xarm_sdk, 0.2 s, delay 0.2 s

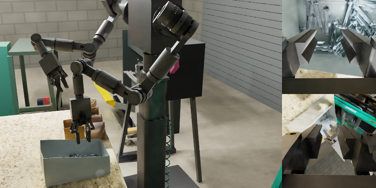R 529 -64 328, -26 72 -64, -78 24 58, 24. L 495 223 153, 0 14 -99, 100 2 1, 37. Base. Camera 759 1609 889, -35 -87 -34, -93 37 0
right.set_servo_cartesian([529.0, -64.0, 327.6, 137.8, 29.7, -131.3])
right.set_gripper_position(280)
left.set_servo_cartesian([495.2, 222.7, 152.7, 179.7, -8.2, 91.1])
left.set_gripper_position(426)
base.move(0.0, 0.0, 0.0)

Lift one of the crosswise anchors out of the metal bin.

right.set_servo_cartesian([529.0, -64.0, 327.6, 137.9, 29.7, -131.2])
right.set_gripper_position(304)
left.set_servo_cartesian([494.0, 231.8, 133.8, 179.5, -7.9, 91.5])
left.set_gripper_position(205)
